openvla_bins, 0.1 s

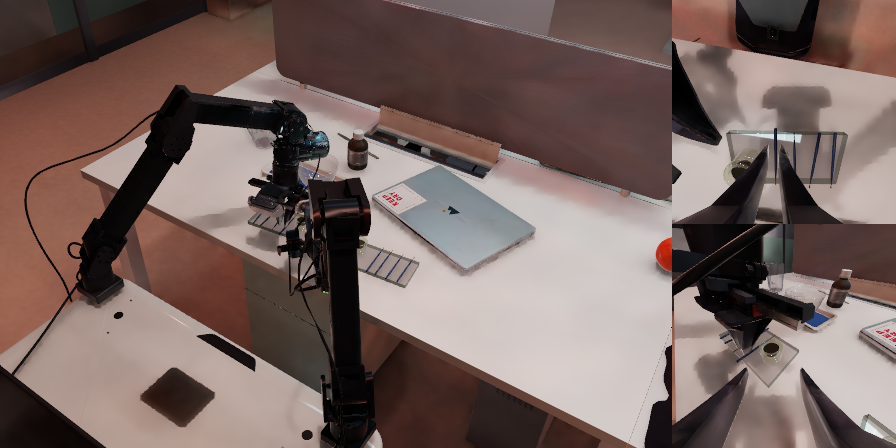R -56 12 1399, -25 -37 90, 97 -16 20, 58. L -119 -8 1441, -9 87 48, -89 -28 35, 14. Camera 940, 0 -78 -63

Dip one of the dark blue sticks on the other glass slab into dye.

128 128 128 128 128 128 169 128 128 129 130 128 128 40
